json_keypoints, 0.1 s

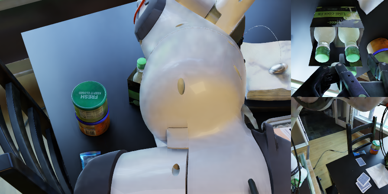R 702 -308 179, 33 26 -91, -57 82 2, 44. Camera 154 -1 883, 55 -26 -80, -43 -90 0
{"arm": {"points": [661.5, -339.1, 287.7, 719.7, -334.4, 178.2, 683.4, -282.2, 179.6]}}

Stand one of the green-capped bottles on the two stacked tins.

{"arm": {"points": [664.9, -336.6, 276.3, 724.4, -334.4, 167.4, 688.2, -281.7, 167.4]}}
